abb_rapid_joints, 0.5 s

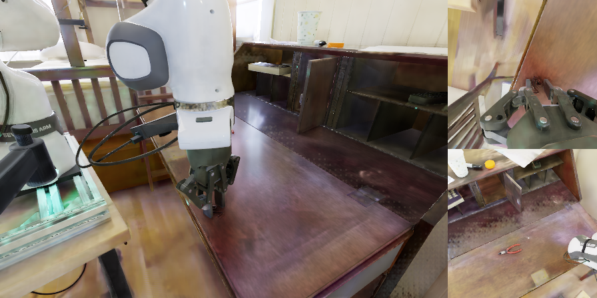R joints -69 15 7 -143 3 161 18, 229 -418 -1, 4 -2 -100, 99 14 4, 29. Camera 35 -673 296, 57 67 -47, 76 -65 0
MoveAbsJ [-69.1,15.3,7.5,-143.3,2.8,161.4,18.3], vmax, fine, tool0;
g_MoveTo 29.1;

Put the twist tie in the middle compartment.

MoveAbsJ [-69.1,15.4,7.3,-143.3,2.5,161.4,18.8], vmax, fine, tool0;
g_MoveTo 29.7;
